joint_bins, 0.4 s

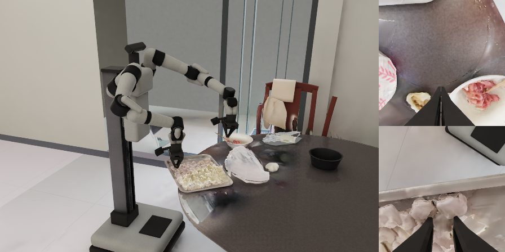R joints -39 61 -60 -114 -88 -65 -34, 311 -200 21, -1 0 -100, -48 88 0, 21. L joints -65 16 -63 -55 -20 -26 -81, 518 65 122, -12 3 -99, -56 82 9, 0. Camera 906 -1659 820, -32 88 -34, 94 34 0

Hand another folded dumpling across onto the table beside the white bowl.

128 128 128 129 126 127 130 37 128 128 128 128 128 128 128 0
